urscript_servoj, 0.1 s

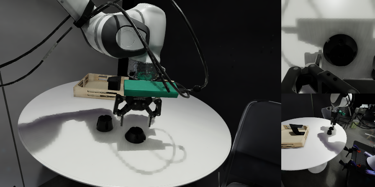R joints 11 17 -29 -118 12 132 -66, 557 -174 46, 0 0 -100, -65 76 0, 87. Camera 194 -374 319, 82 44 -36, 51 -85 12
servoj([0.1840, 0.2922, -0.5078, -2.0652, 0.2113, 2.3046, -1.1480])
rq_move(2)

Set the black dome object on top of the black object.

servoj([0.1824, 0.2987, -0.5070, -2.0627, 0.2141, 2.3062, -1.1500])
rq_move(0)
